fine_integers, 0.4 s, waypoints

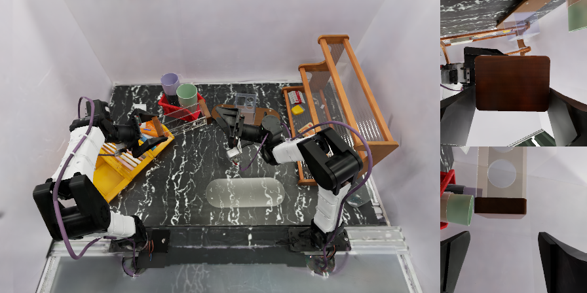R 378 30 207, 20 98 8, -25 -3 97, 84. L 332 236 208, 42 -65 -64, 90 37 22, 79. Camera -123 11 849, 51 2 -86, 0 -100 -2
37816,2970,20668,-312,19339,20486,8372,33226,23642,20843,13729,18330,-3743,7882

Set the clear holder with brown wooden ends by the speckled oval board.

38454,6615,20517,-264,19250,20593,8423,33096,23597,21081,13728,18310,-3738,3816
